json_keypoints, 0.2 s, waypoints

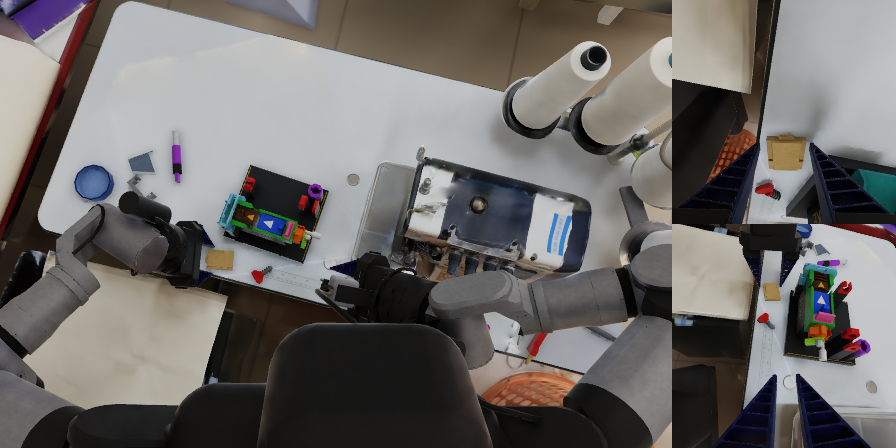R 241 4 140, 28 69 -67, 96 -20 20, 21. L 284 252 14, 0 -21 -98, 100 -5 1, 52. Camera 145 -1 1159, 18 0 -98, 0 -100 0
{"right": {"points": [206.8, -78.2, 220.7, 220.8, 8.4, 136.3, 260.3, 0.2, 144.4]}, "left": {"points": [284.5, 277.4, 131.7, 320.2, 250.0, 14.7, 248.0, 253.4, 14.2]}}

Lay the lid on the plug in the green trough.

{"right": {"points": [206.7, -78.2, 220.5, 220.2, 8.5, 136.1, 260.7, 0.1, 144.4]}, "left": {"points": [286.5, 276.0, 128.6, 321.0, 248.7, 11.7, 251.8, 252.0, 11.1]}}
